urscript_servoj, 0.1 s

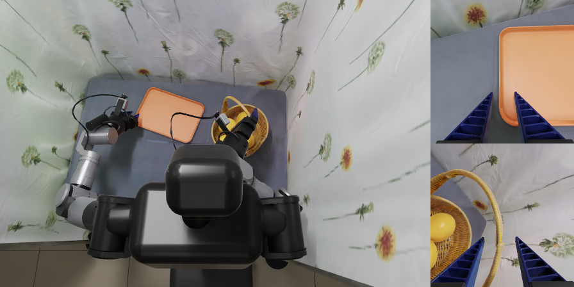R joints -18 -16 46 -134 50 99 -103, 408 -181 266, 87 -32 -37, 19 -47 86, 50. L joints -17 46 -13 -79 62 36 112, 500 333 49, 68 -25 -69, -34 -94 0, 34. Camera -37 -48 1289, 30 0 -95, 0 -100 0
servoj([-0.3103, -0.2831, 0.7987, -2.3372, 0.8688, 1.7359, -1.7992]) # right
rq_move(131) # right
servoj([-0.2896, 0.7978, -0.2230, -1.3792, 1.0737, 0.6360, 1.9464]) # left
rq_move(170) # left

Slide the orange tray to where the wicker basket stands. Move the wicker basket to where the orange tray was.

servoj([-0.3298, -0.1994, 0.8359, -2.2493, 0.9903, 1.7200, -1.8418]) # right
rq_move(133) # right
servoj([-0.3454, 0.7604, -0.2532, -1.2378, 1.1383, 0.6006, 2.0590]) # left
rq_move(172) # left
